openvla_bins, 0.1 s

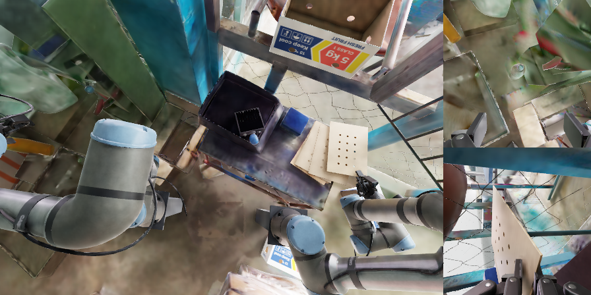R 614 119 996, -15 -78 60, 7 60 80, 14. L -690 -55 771, -5 -13 99, 75 -66 -5, 88. Camera 1626, 0 -23 -97

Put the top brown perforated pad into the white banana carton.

128 128 124 129 128 128 1 128 128 128 128 128 128 255
